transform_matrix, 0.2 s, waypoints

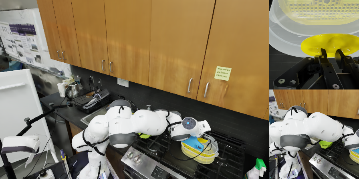R 648 -314 396, 70 11 -70, -19 98 -3, 23. Camera -210 -722 1145, 52 74 -42, 82 -58 0
matrix: -0.686 -0.193 0.702 0.648 -0.159 0.981 0.115 -0.314 -0.710 -0.033 -0.703 0.396; gripper: 0.023

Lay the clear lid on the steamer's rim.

matrix: -0.687 -0.192 0.701 0.651 -0.161 0.981 0.111 -0.315 -0.709 -0.036 -0.705 0.380; gripper: 0.000
